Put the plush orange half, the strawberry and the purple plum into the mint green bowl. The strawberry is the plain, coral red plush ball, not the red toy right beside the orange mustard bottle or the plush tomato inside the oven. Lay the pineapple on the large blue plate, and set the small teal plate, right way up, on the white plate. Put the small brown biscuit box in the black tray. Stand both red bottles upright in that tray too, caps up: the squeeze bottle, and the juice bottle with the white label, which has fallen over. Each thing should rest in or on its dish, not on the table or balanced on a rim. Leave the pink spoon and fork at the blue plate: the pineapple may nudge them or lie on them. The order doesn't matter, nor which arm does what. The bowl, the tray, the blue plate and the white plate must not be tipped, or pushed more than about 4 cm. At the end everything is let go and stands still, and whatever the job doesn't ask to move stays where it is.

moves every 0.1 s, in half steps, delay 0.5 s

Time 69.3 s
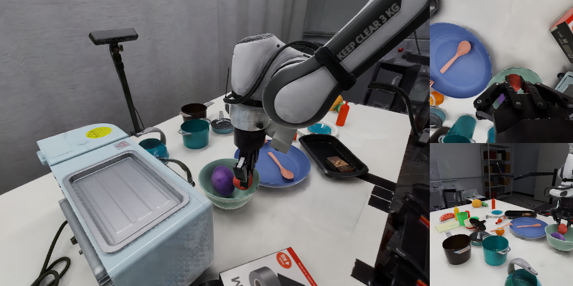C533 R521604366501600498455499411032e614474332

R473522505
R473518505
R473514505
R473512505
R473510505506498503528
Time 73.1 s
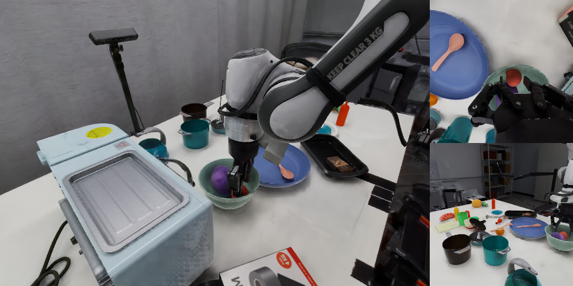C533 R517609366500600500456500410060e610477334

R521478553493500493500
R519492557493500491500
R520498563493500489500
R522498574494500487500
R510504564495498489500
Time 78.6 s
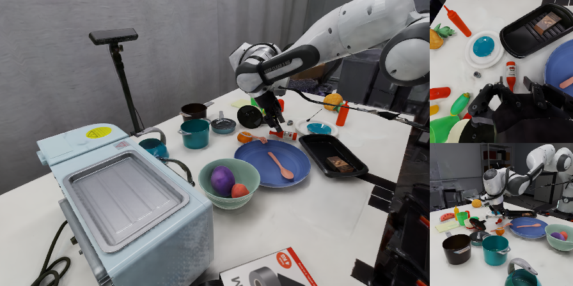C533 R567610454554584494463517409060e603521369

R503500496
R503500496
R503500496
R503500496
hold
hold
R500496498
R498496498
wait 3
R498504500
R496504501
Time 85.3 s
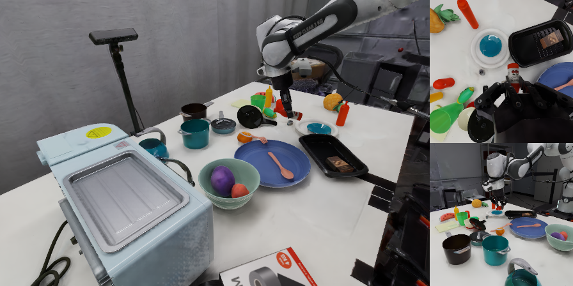C533 R575597455533594494480501402029e617495365

R519484448489474549490
R519486448489474549490
R519488450491476549490
R520492454492476547490
R520494456492476547490
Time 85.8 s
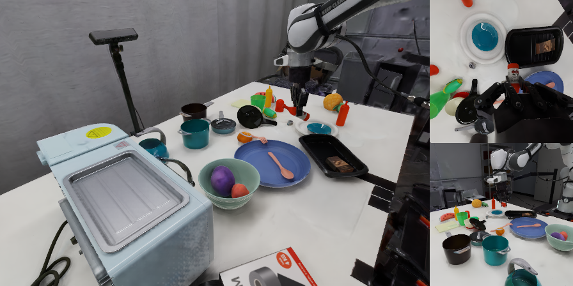C533 R579593448507599486500486401029e630482361

R520498456492476547490
R518500456490476547490
R518502454488476545490
R518502454488476545490
R513506459488476547490
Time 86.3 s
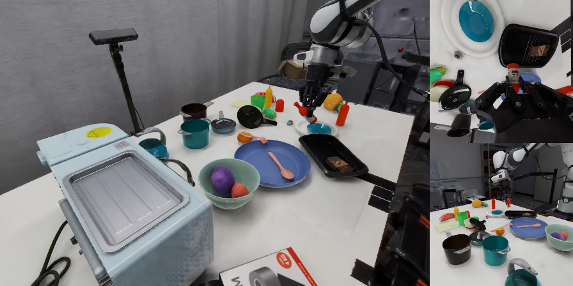C533 R584592440483595475523479405029e640477358

R511512463488476547490
R506520469485476549490
R504524472485476549490
R501528478485476549490
R498528486485476549490
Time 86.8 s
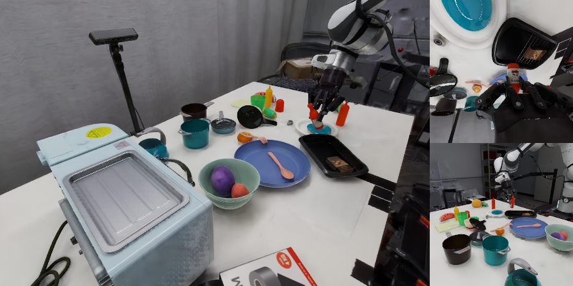C533 R589593433463585463545481413029e647476359

R497534490485478549490
R497540492486480547490
R492530499489488537490
R487530506493494525490
R485524510496498518490
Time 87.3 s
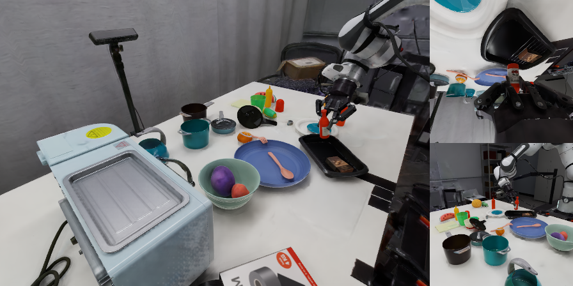C533 R594597425451570448564488424029e653481365

R482520512496500512490
R485516510497502510490
R489510511499502508490
R489508511499502508490
R490510511499502506490
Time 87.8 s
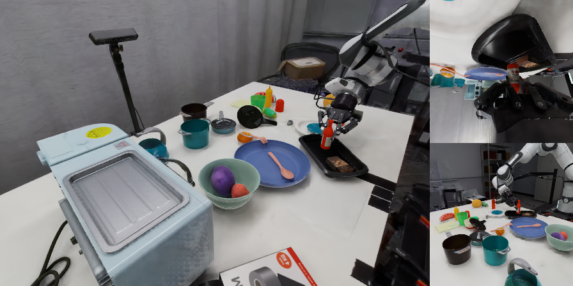C533 R597605421446556437574497433029e658491374

R490512511
R491516509
R491514509
R492512511
R492508513
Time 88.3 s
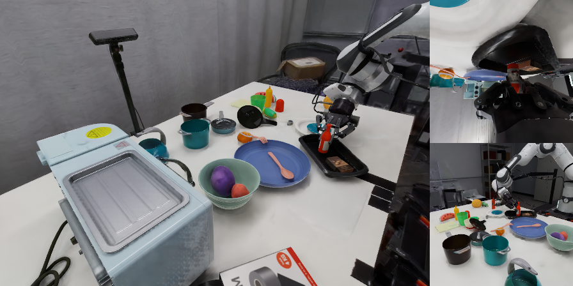C533 R596609421445554436575498434029e658495377

R492504513
R492504511
R492504511
R492502511502504502522
R493502509502504502522
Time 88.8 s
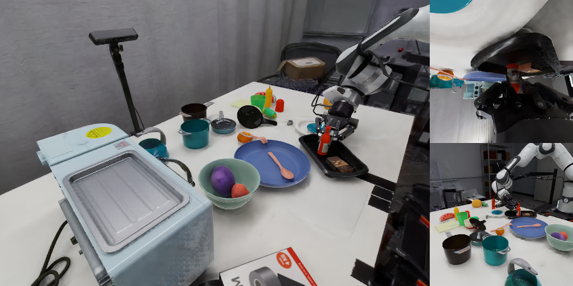C533 R596611421445553436575498434029e658496378

R495502507502504502522
R495502507502504502515
R497502506500502502506
R497500504
hold
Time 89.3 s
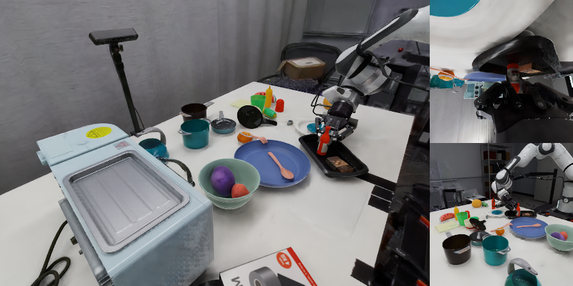C533 R595611422444553436575499434033e658497378

hold
hold
hold
R514486514
R528472530
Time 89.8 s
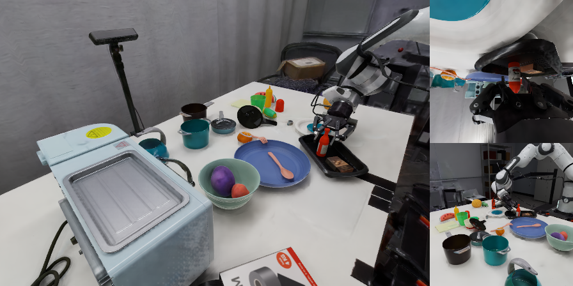C533 R595611423443552436574500433052e659498379

R539446556503500496500
R545426571505500493500
R541420574515498480500
R533422567524496469500
R531426557530494460500
R528430550534496454500
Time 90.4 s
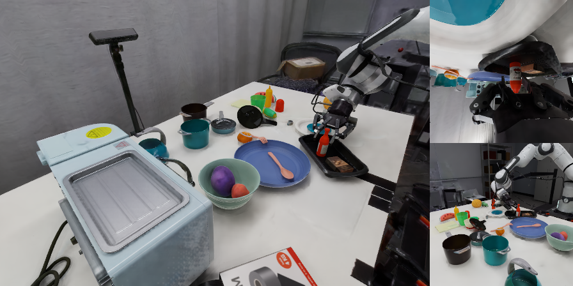C533 R596610426442553438574501433052e659498378

R532440551539498453505
R540446550541498453505
R554456548541500453507
R563462545541500453500
R571468540541502453505
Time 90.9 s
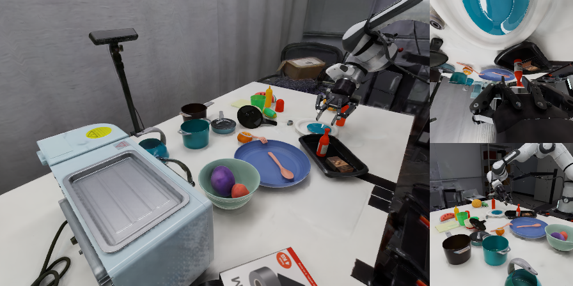C533 R601597441447565446573504432052e659494376

R574470538540502455500
R578472537540502455500
R578474535540502457500
R580478535542502457500
R580480533542502457500
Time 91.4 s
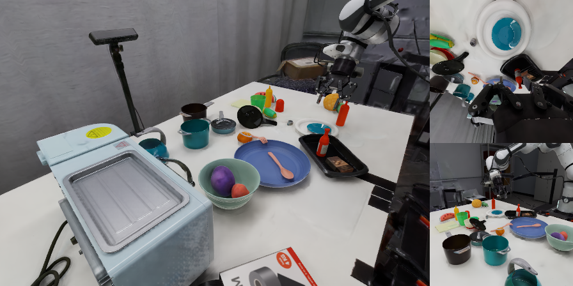C533 R606588454466588466575503434060e653484369

R581486531542502457500
R581488531542502459500
R575496528539502463500
R568502523535502466500
R558504516530502472500
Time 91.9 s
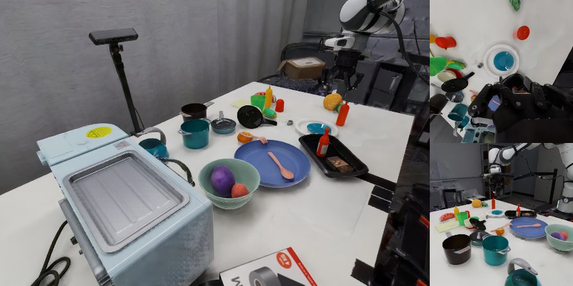C533 R618585466489599491576502434062e650478362

R540500503521502481500
R529502498514502488500
R525504497509502491500
R522506499509502491500
R520508501509502491500
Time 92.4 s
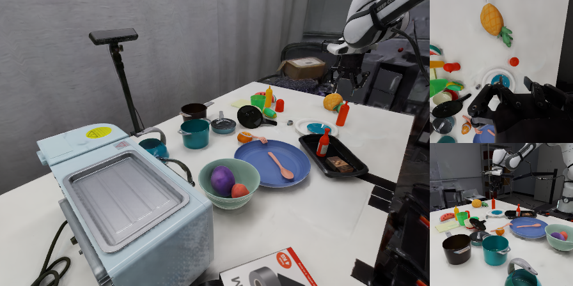C533 R631585476512598515576500435062e648475358

R516510500507502493500
R514512502507502493500
R516514504507502493500
R516514504507502495500
R512510502507502495500
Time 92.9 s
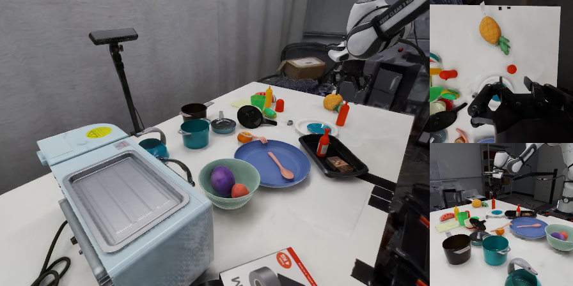C533 R636588478518596521576500435062e647476358

R508506499505502495500
R506500499504502497500
R504498499504502497500
R504496499504502497500
R506496497504502497500
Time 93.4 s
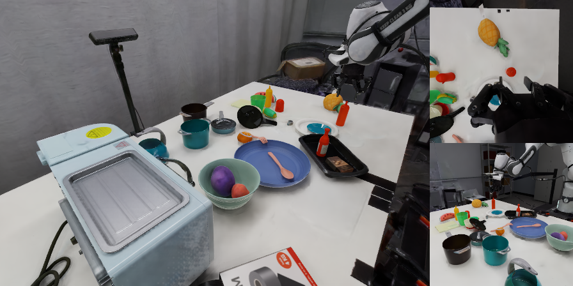C533 R638590479520595523576500435062e647476359

R504498497
R503498494
R503496494
R503496494
R503494496
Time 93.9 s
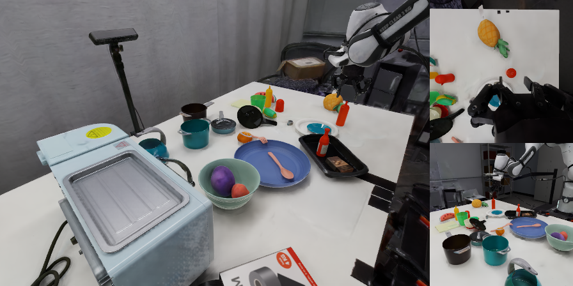C533 R638591479521595524575500434062e647477360

R501494496
R501494496
R501496496
hold
hold
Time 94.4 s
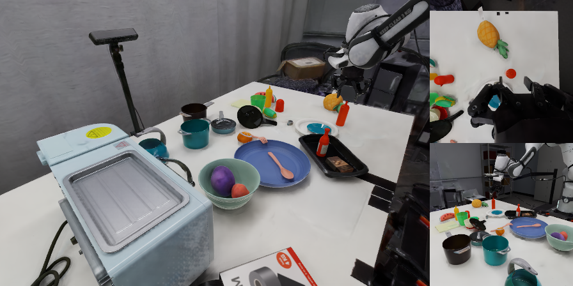C533 R639591479522594525575500434062e646477360

hold
hold
hold
R499520504
R501538504
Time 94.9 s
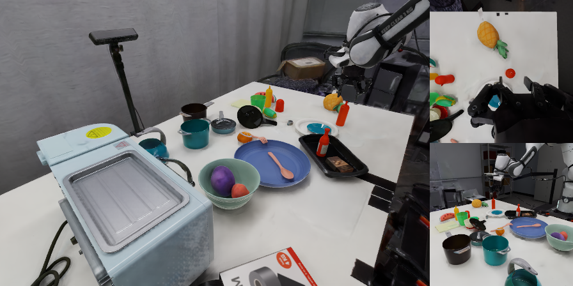C533 R639590479522594525575500434062e646476359

R503556508
R504570515
R507572521
R509568525
R508558527
R508550529
R506542531
R506540533
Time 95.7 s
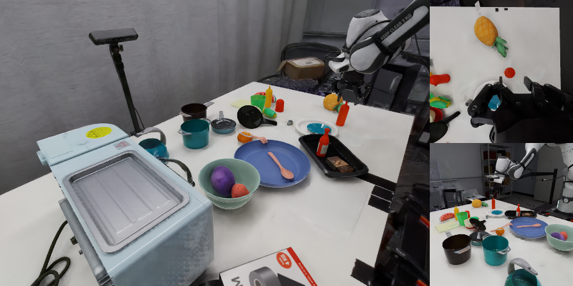C533 R639596477522594525575500434062e646477360

R504530531502500500495
R502524529502500500495
R501514526502500500489
R501508524502500500492
R501506524502500500487
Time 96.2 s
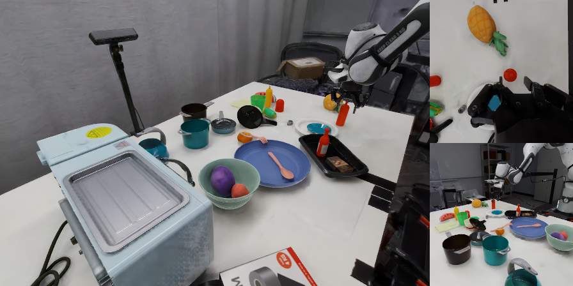C533 R641605478522594524575499434062e646481365

R501506522502500500493
R501506520500502500460
R501508520500502500460
R502508518500502500460
R502508518500502500467
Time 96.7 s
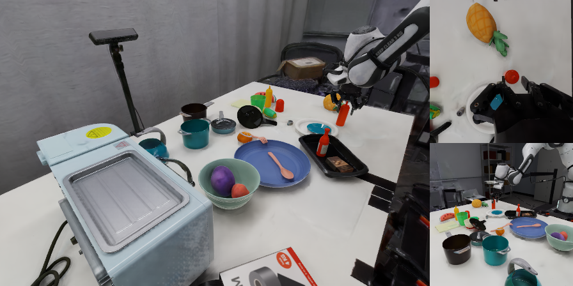C533 R641607479522594525575500434048e646482366

R502494518500500500467
R502480516500500500467
R503456510
R501436504
R503444496
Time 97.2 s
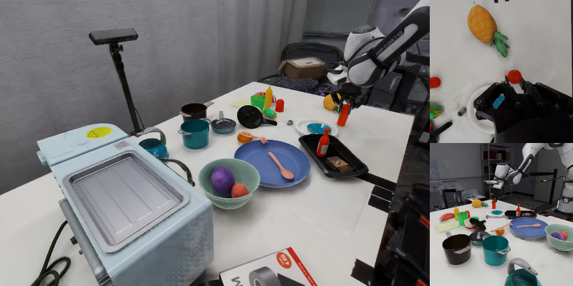C533 R641606479522594525575500434033e646482366

R501458490
R500476486494500501490
R498490484492498501490
R498496488494498501490
R499498492
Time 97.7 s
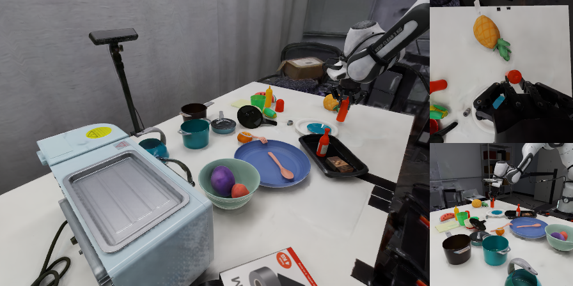C533 R641601483522594527575502434033e646482366

R501498496
hold
hold
hold
hold
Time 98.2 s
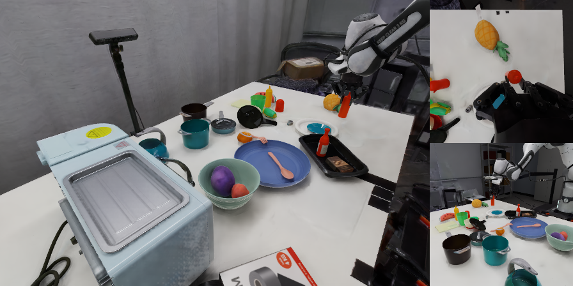C533 R641597482522594526575500434033e646480364

R483486478500502500490
R467472457500504500490
R466470455
R458468440502512500490
R453468429502516498490
R448470420502520498490
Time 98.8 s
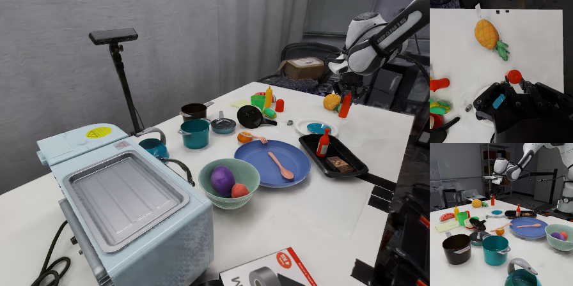C533 R641597482522594525575500434033e647480363

R462476436502516498490
R464476437503516496490
R464478435504518497490
R457476428504520497490
R465480443504516497490
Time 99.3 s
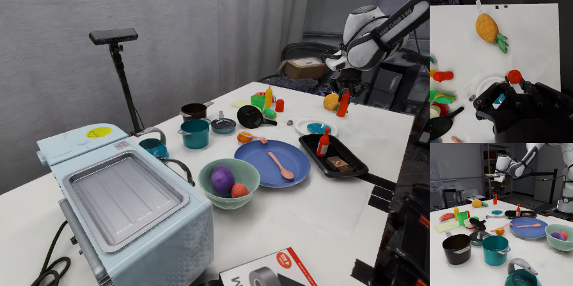C533 R634592474522595523573500432033e645475357

R464480441504516497490
R462482436504516497490
R457482430505518495490
R467486445505514495490
R465498443507516495490
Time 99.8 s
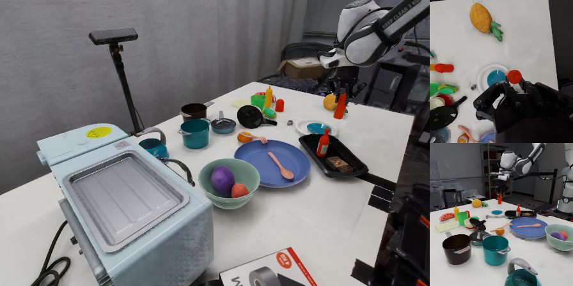C533 R624588462524595520566499425033e643470350

R464510441506518497490
R458520434506520497490
R470516452506514497490
R473528458506514497490
R477538463506514497490
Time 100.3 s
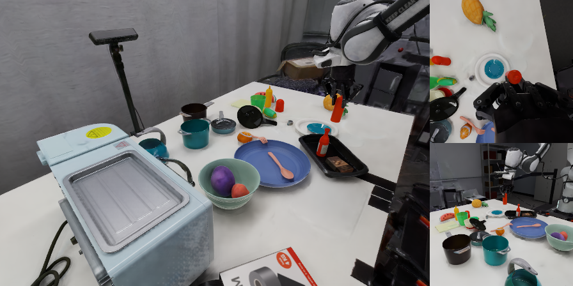C533 R616586450526595517560498420033e642467343

R476546465506512497490
R477544473508510497490
R481546489508506497490
R485546504508504499490
R488546513508504501490
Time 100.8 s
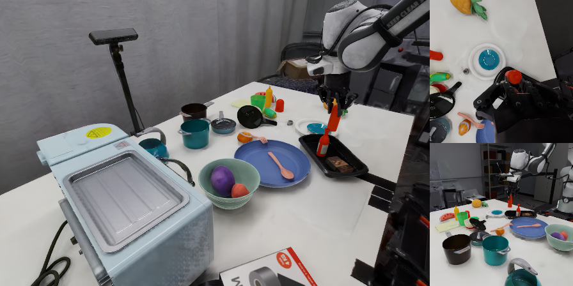C533 R608590439527595515553498415033e640466340

R487544519510502501490
R487536520510502501490
R489532521510500501490
R489530521510500501490
R489530521510500501490
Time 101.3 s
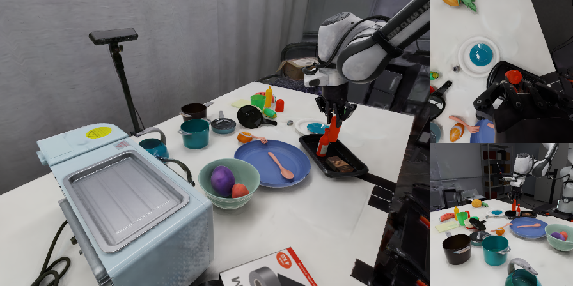C533 R606596431530595512549496413033e639466340

R491532519508502501490
R491528519508502501490
R491524521510500501490
R491518523510500503490
R491516523510500503490
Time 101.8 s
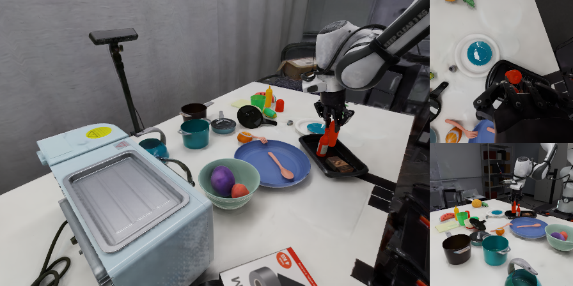C533 R606601431530594513549496413033e637468343

R491514521510500501490
R493514519508500501490
R494514515506502501490
R495510509504502501522
R495504507502500500522
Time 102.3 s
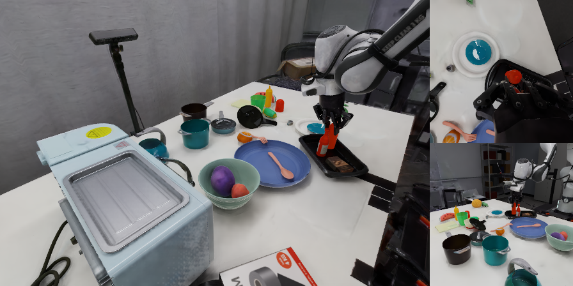C533 R606603431530594512548496413033e637469344

R497500506502500500522
R497496506502500500516
R499496504500500500507
R500496502
hold
